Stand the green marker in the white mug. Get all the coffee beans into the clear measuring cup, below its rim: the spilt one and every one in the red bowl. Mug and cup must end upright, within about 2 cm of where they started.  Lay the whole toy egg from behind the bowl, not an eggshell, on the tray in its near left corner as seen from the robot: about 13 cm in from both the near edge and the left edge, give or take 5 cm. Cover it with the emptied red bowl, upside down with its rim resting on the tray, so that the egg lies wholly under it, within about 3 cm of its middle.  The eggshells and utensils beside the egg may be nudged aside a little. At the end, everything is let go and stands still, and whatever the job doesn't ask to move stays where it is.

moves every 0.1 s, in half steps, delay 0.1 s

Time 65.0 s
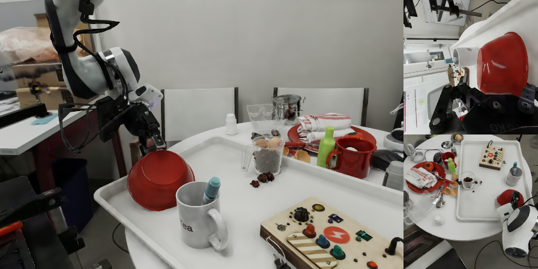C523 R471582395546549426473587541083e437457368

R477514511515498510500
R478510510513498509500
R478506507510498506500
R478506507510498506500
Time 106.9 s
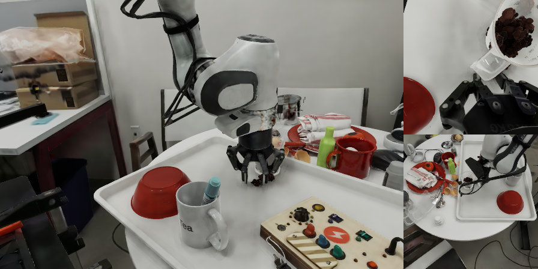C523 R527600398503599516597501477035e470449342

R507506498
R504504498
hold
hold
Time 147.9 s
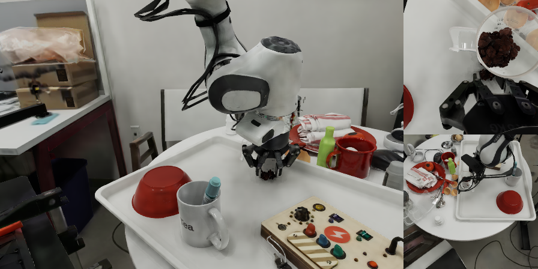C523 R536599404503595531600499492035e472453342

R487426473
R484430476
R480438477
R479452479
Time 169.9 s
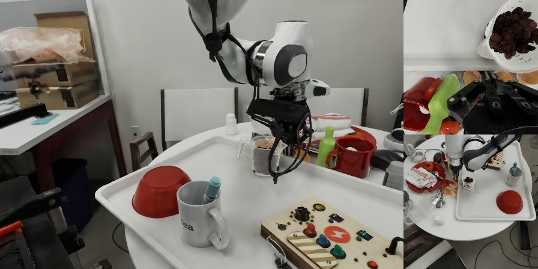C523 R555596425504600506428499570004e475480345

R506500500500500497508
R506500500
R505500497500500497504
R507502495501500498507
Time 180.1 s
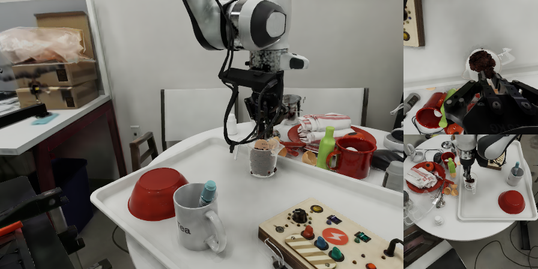C523 R535577416497600500438498578015e471448340

R502514489501504493490
R501512490501502493490
R502508491501502493490
R502504491501502493514
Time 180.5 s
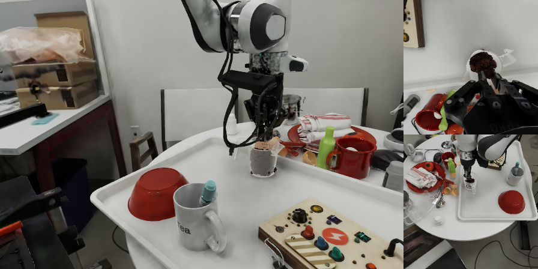C523 R535578416497600500438498578015e472449340

R504502493501502493511
R504502493501502493511
R499502492
R498498493
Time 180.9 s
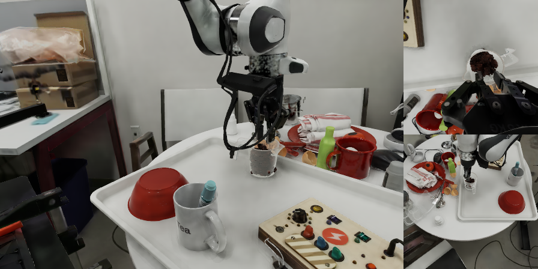C523 R536580416499600501438499578026e471449341

R497494495
R498490496
R498490496
R500492497
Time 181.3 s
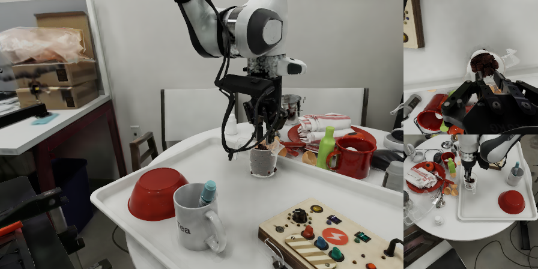C523 R535580415500600501439500579026e471448341

R500496497
hold
hold
hold
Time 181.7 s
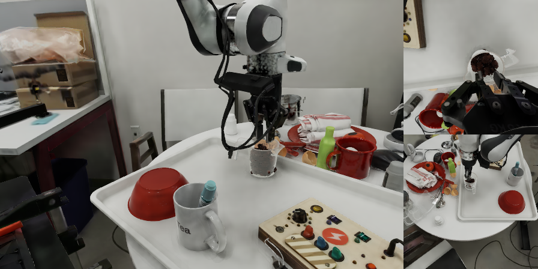C523 R535579415500600500439500579026e470446341

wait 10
R502480501
R502458501
R498418499
R492384493
R474364478497500503521
R454356462499500504521
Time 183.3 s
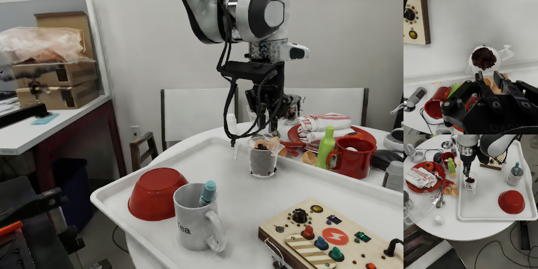C523 R537569416502600501439500579028e469442339

R436368446499500504539
R425380437499500504530
R424402438498500506533
R430420444499502507524
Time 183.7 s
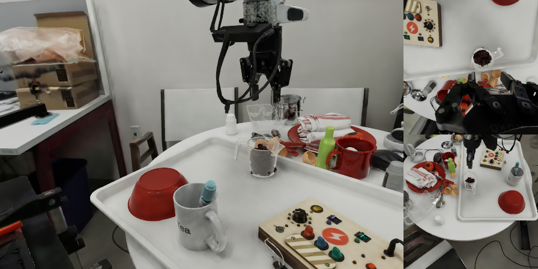C523 R533551411503600500438502578059e463428333

R441444459500502506520
R451460471502502507511
R463476481502502507500
R471486491502502507500
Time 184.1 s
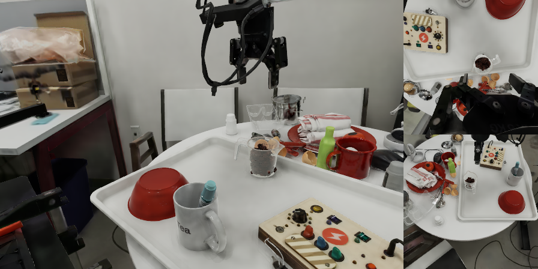C523 R528542405503600499438503578083e457420328

R476492495503502505500
R477492499503502505500
R480492501503502505500
R482490503505502507500
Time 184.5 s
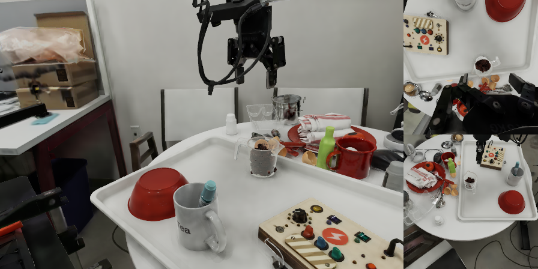C523 R527543404502600498438503578083e456419327

R486490501503502505500
R490492499
R494496498
hold
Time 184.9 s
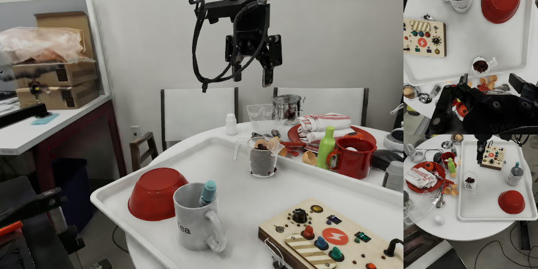C523 R525541405500600500439500580083e456418326

hold
hold
hold
hold
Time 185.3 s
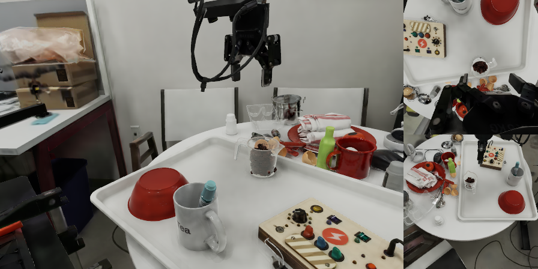C523 R524541404500600500439500579083e456418326

hold
hold
hold
hold
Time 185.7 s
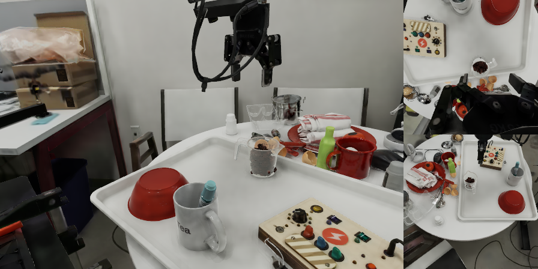C523 R524541404500600500439500579083e456418326

hold
hold
hold
hold
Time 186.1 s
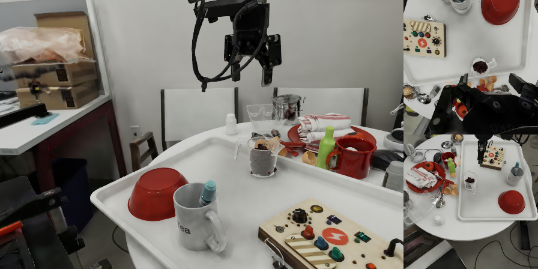C523 R524541404500600500439500579083e456418326

hold
hold
hold
hold
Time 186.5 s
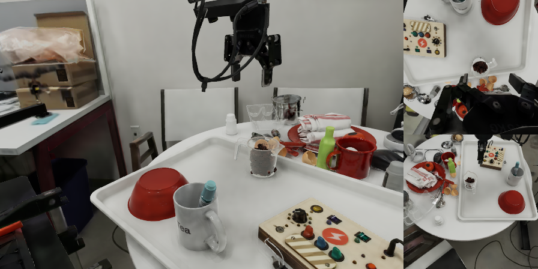C523 R524541404500600500439500579083e456418326

hold
hold
hold
hold
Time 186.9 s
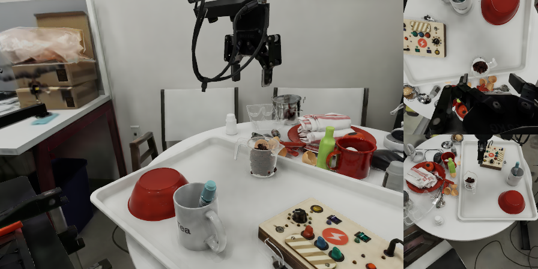C523 R524541404500600500439500579083e456418326

done
